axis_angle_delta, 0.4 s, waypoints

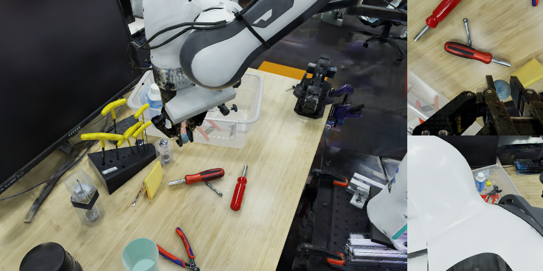R 529 85 192, -4 -6 -100, 63 77 -7, 24. Camera 294 579 690, 26 -70 -67, -94 -35 0

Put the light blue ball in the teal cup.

position: -0.3 17.3 -1.6; rotation: 0.68 -0.44 -0.59 4.1; gripper: 0.0
